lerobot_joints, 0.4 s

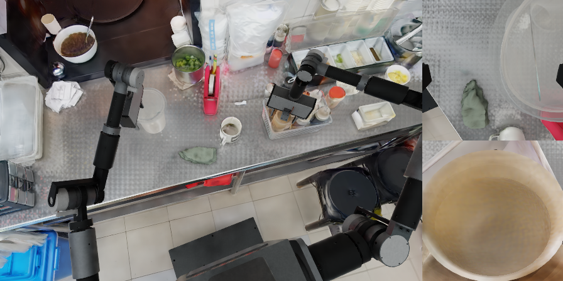R joints 27 50 -29 -86 112 82 -98, 551 -406 151, -1 0 -100, 68 74 -1, 81. L joints -13 100 139 34 117 121 -105, 706 117 236, 1 0 -100, 90 -44 1, 82. Torso joints 492. Base. Camera 199 29 1157, 33 -13 -93, -35 -94 0
{"right_j1.pos": 27.4, "right_j2.pos": 50.1, "right_j3.pos": -29.0, "right_j4.pos": -86.5, "right_j5.pos": 111.9, "right_j6.pos": 81.8, "right_j7.pos": -97.8, "right_grip.pos": 99, "left_j1.pos": -12.7, "left_j2.pos": 100.0, "left_j3.pos": 139.5, "left_j4.pos": 33.9, "left_j5.pos": 116.6, "left_j6.pos": 120.7, "left_j7.pos": -104.8, "left_grip.pos": 100, "t1.pos": 492.0, "forward.pos": 0.0, "left.pos": 0.0, "turn_left.pos": 0.0}

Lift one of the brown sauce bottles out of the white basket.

{"right_j1.pos": 27.1, "right_j2.pos": 50.1, "right_j3.pos": -29.2, "right_j4.pos": -86.9, "right_j5.pos": 111.8, "right_j6.pos": 81.4, "right_j7.pos": -97.6, "right_grip.pos": 92, "left_j1.pos": -12.7, "left_j2.pos": 100.0, "left_j3.pos": 139.5, "left_j4.pos": 33.9, "left_j5.pos": 116.6, "left_j6.pos": 120.7, "left_j7.pos": -104.8, "left_grip.pos": 100, "t1.pos": 492.0, "forward.pos": 0.0, "left.pos": 0.0, "turn_left.pos": 0.0}
